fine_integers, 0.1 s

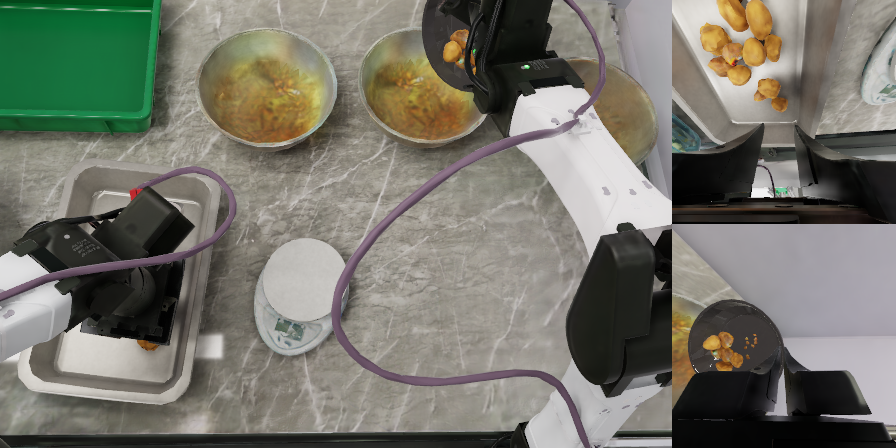R 569 -277 239, 94 -8 -32, 25 -47 84, 4. L 176 160 68, 15 -2 -99, -16 -99 -1, 46. Camera 3 -10 848, 37 -8 -93, -2 -100 8
56873,-27674,23851,18612,10392,12667,409,17644,15999,6850,31173,-2495,2425,4560

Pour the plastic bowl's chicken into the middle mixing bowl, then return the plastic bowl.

55244,-25951,27163,15144,9681,12427,0,17651,15986,6863,31173,-2495,2425,4665
